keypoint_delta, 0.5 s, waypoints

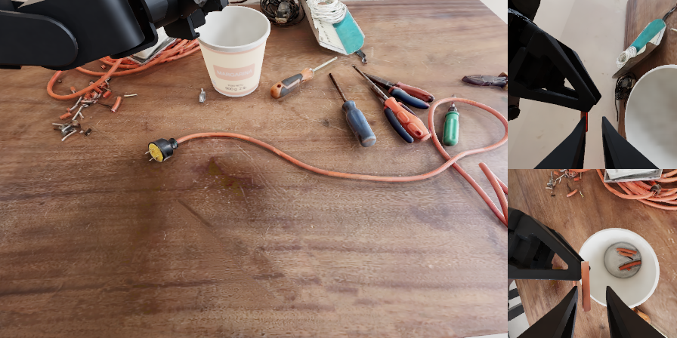R -27 135 418, -46 86 -23, 31 39 87, 29. L -58 145 405, 62 6 78, 16 97 -20, 16. Base. Camera 340, 0 87 50, 100 0 0

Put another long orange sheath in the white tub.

R500497497498497496499501504 L500500500501504499500496501
